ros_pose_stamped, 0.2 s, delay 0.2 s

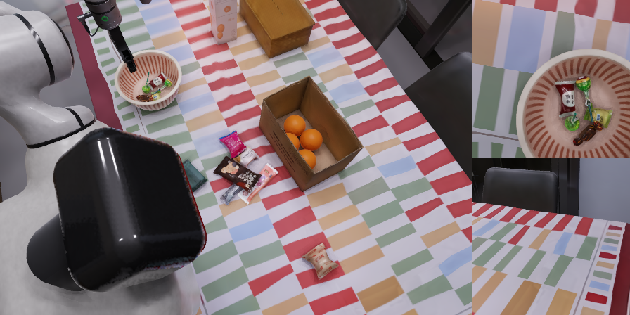R 335 -401 150, 74 35 -57, 41 -91 -2, 62. L 83 518 172, 0 0 -100, 17 -99 0, 33. Camera 130 -93 829, 15 36 -92, 92 -38 0
right_pose: {position: {x: 0.3353, y: -0.4005, z: 0.1504}, orientation: {x: -0.868, y: -0.181, z: -0.449, w: 0.108}}
right_gripper: {position: 0.0620}
left_pose: {position: {x: 0.0827, y: 0.5180, z: 0.1716}, orientation: {x: 0.996, y: 0.085, z: 0.000, w: 0.001}}
left_gripper: {position: 0.0325}

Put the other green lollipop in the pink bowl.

finished: true
